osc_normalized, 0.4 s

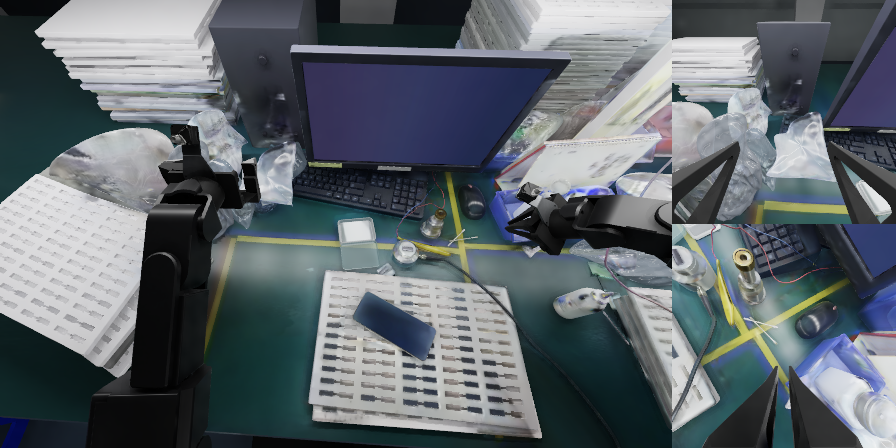R 501 -357 95, 41 32 -85, 80 -57 17, 12. L 556 223 238, 94 -3 -33, -3 -100 0, 99. Base. Camera 219 24 606, 50 0 -87, -1 -100 -1

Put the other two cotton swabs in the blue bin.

[0.036, 0.140, 0.032, -0.316, 0.148, 0.726, 0.76, 0.000, 0.000, 0.000, 0.000, 0.000, 0.000, -0.98, 0.000, 0.000, 0.000]
